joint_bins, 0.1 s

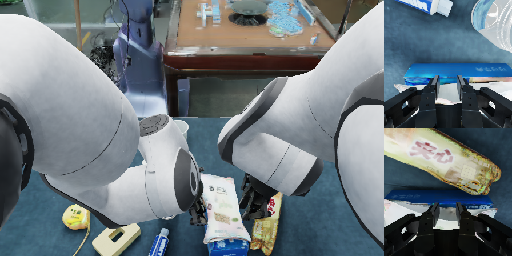R joints 51 8 -41 -149 44 148 10, 418 -154 85, -3 29 -96, -99 -11 0, 28. L joints -31 11 -5 -143 -40 161 -139, 406 -41 84, 2 -29 -96, 99 11 -1, 28. Camera 9 -23 747, 73 0 -68, 0 -100 -1

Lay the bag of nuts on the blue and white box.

128 128 128 128 127 128 128 84 128 128 128 128 128 128 128 85
